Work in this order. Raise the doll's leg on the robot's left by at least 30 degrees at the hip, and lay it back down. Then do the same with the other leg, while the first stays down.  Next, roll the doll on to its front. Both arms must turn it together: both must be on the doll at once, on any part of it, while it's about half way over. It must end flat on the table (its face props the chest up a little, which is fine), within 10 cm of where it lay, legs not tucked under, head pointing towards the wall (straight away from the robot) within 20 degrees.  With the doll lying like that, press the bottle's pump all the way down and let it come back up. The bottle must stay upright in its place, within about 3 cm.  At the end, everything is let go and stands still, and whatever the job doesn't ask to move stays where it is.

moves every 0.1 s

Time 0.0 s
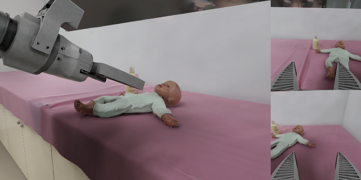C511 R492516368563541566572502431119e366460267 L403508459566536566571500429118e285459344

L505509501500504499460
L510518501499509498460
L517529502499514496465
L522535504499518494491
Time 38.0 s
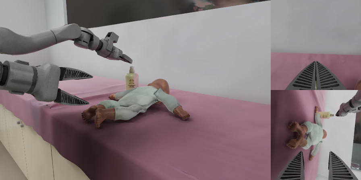C511 R461532410562530572513405529077e395488265 L494514548562537569573502432005e373489436

L488496485500500500540
L480498474500500500540
L474498467500500500540
L471498463499501501540
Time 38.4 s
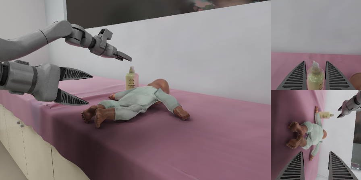C511 R461532410562530572513405529077e395488265 L486511538563536569574502432067e367496429

L471499462499501501540
L478499469500500501535
L483502476499500501522
L491502486499500501508
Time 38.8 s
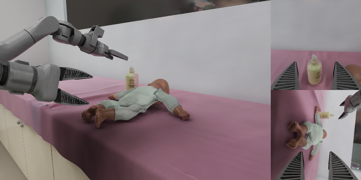C511 R461532410562530572513405529077e395488265 L478509528563537569573502432108e360502421

L496503495
L499503499
L500502499
L500502499
L500502499
L500502499
hold
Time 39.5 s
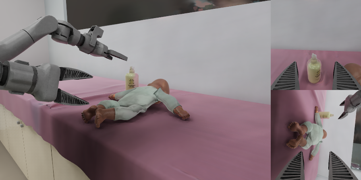C511 R461532410562530572513405529077e395488265 L478509527563537568573502432108e360502421

hold
hold
hold
hold
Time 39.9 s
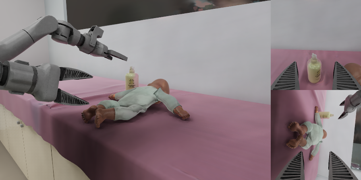C511 R461532410562530572513405529077e395488265 L478510527562537569573502432108e360502420

hold
hold
hold
hold
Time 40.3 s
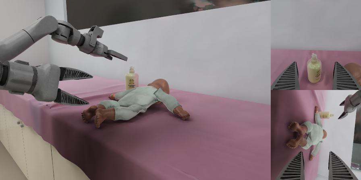C511 R461532410562530572513405529077e395488265 L478510527562537569573502432108e360502420

hold
hold
hold
hold
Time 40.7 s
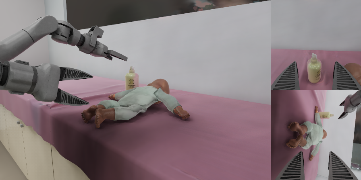C511 R461532410562530572513405529077e395488265 L478510527562537569573502432108e360502420

done
